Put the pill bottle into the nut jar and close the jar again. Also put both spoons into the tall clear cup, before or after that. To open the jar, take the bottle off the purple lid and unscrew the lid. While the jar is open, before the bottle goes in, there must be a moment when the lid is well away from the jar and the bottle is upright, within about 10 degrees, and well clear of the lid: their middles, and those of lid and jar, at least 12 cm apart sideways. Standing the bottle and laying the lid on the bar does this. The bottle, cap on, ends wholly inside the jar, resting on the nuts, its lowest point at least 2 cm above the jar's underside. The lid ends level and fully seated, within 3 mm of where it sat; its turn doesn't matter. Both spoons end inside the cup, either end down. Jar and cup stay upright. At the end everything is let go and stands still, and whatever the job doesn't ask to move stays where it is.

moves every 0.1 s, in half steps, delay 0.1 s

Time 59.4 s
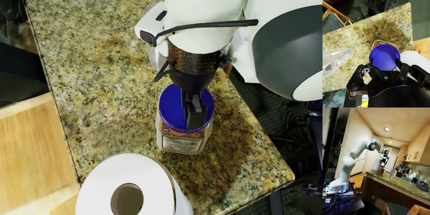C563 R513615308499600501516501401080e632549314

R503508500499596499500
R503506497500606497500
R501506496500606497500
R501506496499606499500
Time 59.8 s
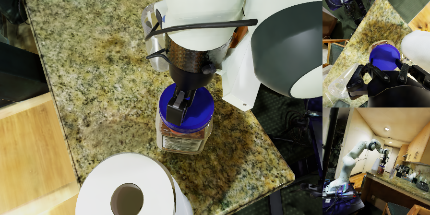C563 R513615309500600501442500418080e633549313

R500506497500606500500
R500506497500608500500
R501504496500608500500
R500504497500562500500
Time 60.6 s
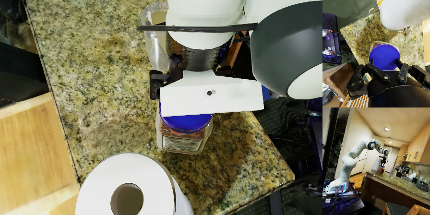C563 R513615309500600501400500492080e633548311

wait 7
R500486500
R500472500
R510446498
R520432500
R540432499
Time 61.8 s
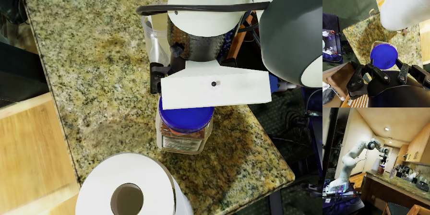C563 R515606309500600501400500492080e635547310

R552444501
R547466501
R535476501
R516490501
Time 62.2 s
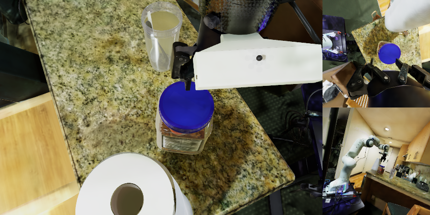C563 R524597309500600501400500492080e642542310

R504498501
hold
hold
hold
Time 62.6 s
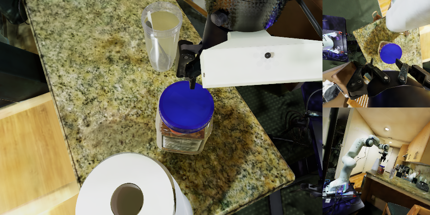C563 R524597309500600501400500492080e643542310

hold
hold
hold
hold
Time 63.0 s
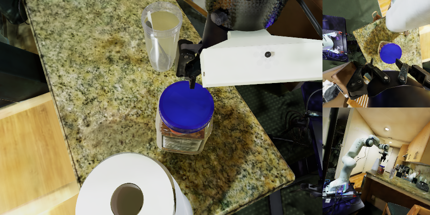C563 R524597309500600501400500492080e643541310

hold
hold
hold
hold
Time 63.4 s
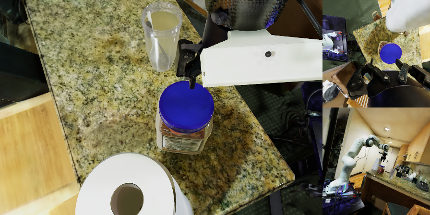C563 R524596309500600500400500492080e643541310

hold
hold
hold
hold
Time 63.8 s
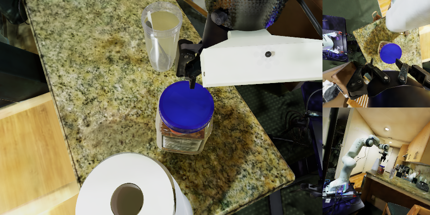C563 R524596309500600500400500492080e643541310

done
